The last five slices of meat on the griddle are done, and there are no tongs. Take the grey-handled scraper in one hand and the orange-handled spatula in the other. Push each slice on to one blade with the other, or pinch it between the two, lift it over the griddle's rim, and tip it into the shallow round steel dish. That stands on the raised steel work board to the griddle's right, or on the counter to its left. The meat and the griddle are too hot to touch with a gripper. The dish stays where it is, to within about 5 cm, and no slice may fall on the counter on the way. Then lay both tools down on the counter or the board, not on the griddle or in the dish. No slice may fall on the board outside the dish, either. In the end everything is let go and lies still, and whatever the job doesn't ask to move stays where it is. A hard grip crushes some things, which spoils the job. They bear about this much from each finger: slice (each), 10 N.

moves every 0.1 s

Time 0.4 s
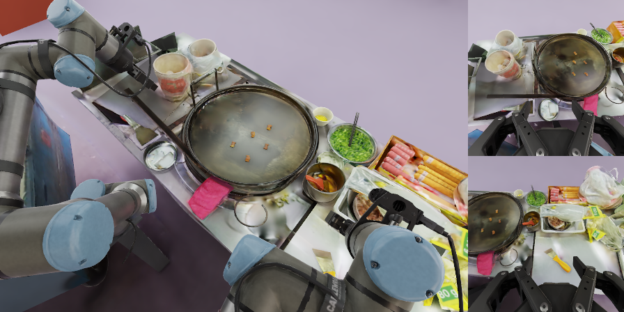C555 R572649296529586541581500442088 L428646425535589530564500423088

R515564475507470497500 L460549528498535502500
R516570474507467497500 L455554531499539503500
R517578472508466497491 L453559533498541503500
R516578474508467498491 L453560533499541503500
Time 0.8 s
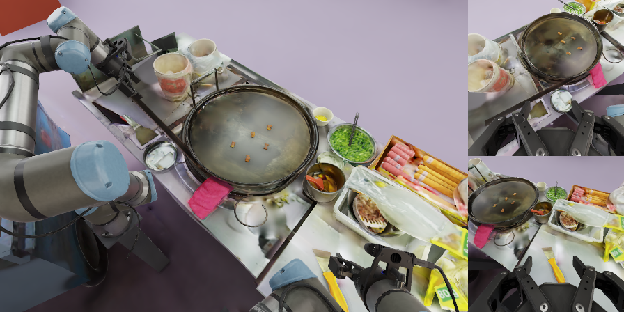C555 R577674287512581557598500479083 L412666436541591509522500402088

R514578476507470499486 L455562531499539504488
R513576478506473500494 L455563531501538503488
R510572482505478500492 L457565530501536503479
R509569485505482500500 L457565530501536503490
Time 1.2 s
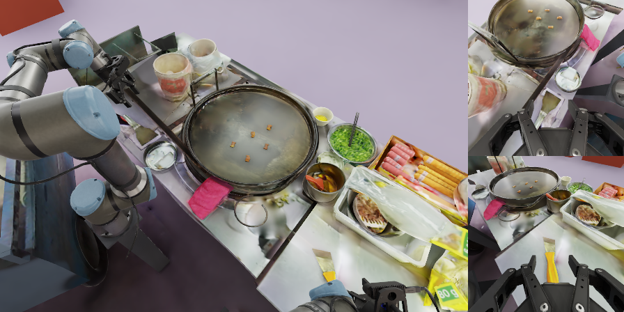C555 R582701279493576564599500511071 L396689447537592491475501403071

R506559489503487500500 L461564527501532503485
R504552492502490500500 L464563524501530503494
R502535495501494501500 L471561519501524502493
R502526497501496501500 L476561516500520502500
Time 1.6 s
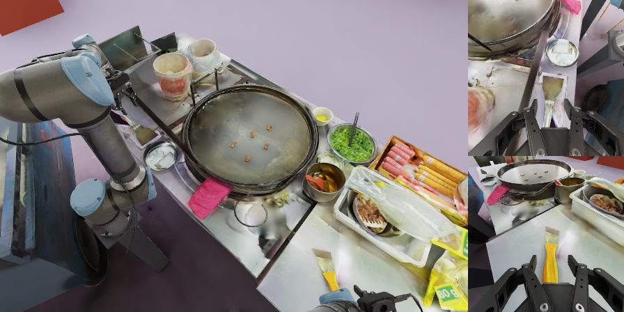C555 R583718277485575565597500523070 L384711455529594480443500418060

R501511498 L483553512500514501500
R501505500 L487548509500512500500
L491533506500508500500
L494524504500506500500
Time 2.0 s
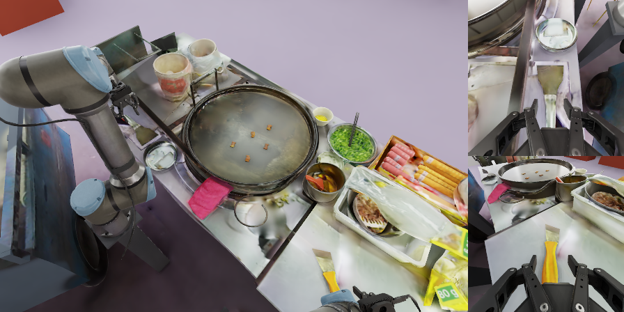C555 R583720276484575565597501524070 L379727459525594476432500427059

L496511502
L499505501
hold
hold
R500505500 L500505500
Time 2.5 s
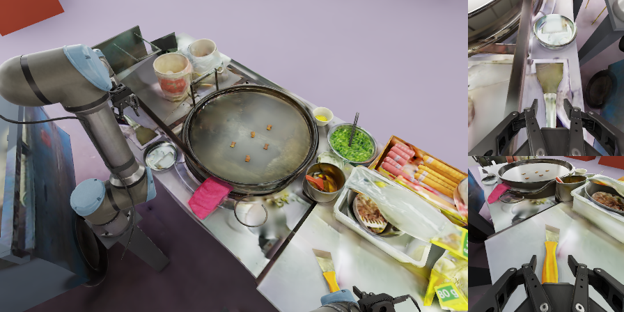C555 R583720276484574565597500524070 L379729459525594476431500428059

R499510500 L500510500
R498521500500501500500 L500521500
R498528500 L501527500500501500500
R498529500500502500500 L501528500
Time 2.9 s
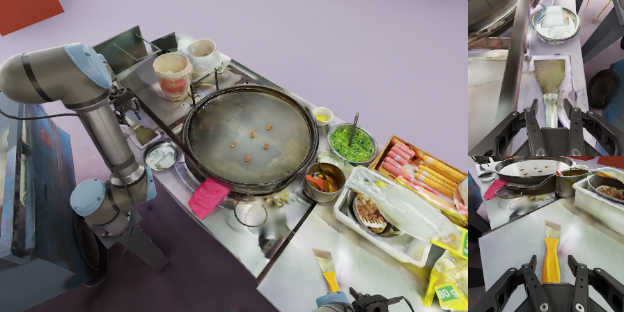C555 R583727276485574565597500523070 L379736459525594476430500428059

R498525500 L501523501
R499515500 L500515500
R500510500 L501509500
R500503500 L501503500
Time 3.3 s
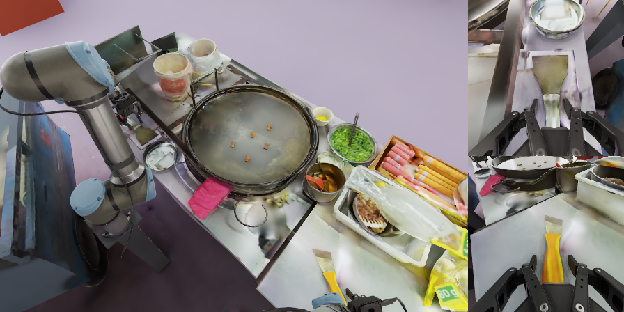C555 R582733276485574565598500522070 L379741459525594476430500429059

hold
hold
hold
hold
R500499500500500500460 L500500500500500500460
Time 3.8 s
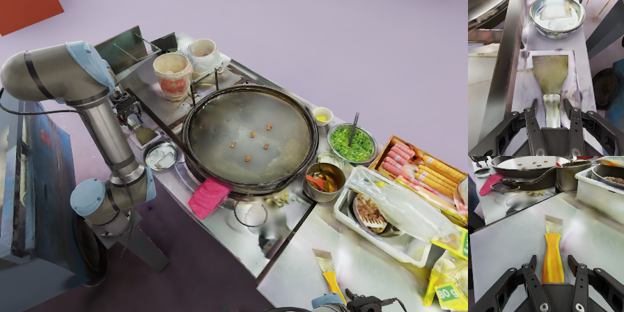C555 R582733276485574565598500522070 L379741459525594476430500429059

R500498500500500500460 L500500500500500500460
R500499500500500500460 L499500500500500500460
R501499500500500500460 L499500499500500500460
R501500500500500500460 L500499500500500500464
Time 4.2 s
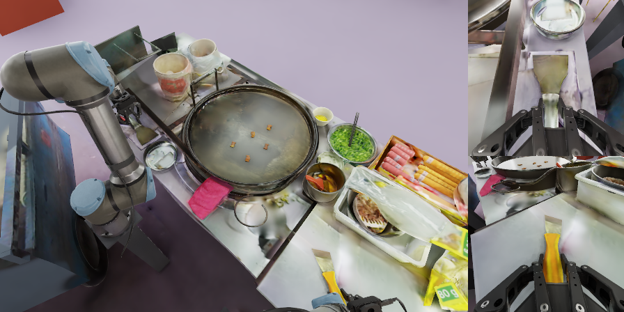C555 R582733276485574565598500522041 L379740459525594476430500429036

R501500500500500500460 L499500500500500500464
R500500500500500500460 L500498500500500500464
hold
R500494500 L500493500
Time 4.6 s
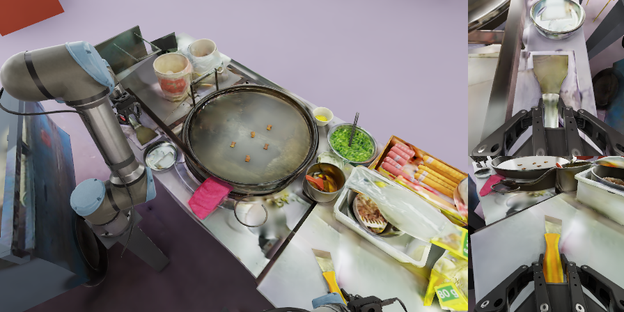C555 R582733276485574565598501522041 L379740459525594476430500429036

R500488500 L500488500
R500473500 L500473500
R500463500 L499464500
R499450504 L503450500
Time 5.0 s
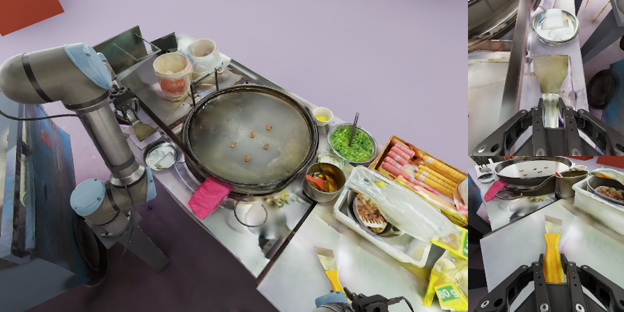C555 R582723277485574565598501522041 L379731459525594476430500429036

R497445508499499500490 L507445499
R492442520498497500490 L519440497501501501490
R488443529496495500490 L527442494
R480453544494493500490 L544452490501503501490
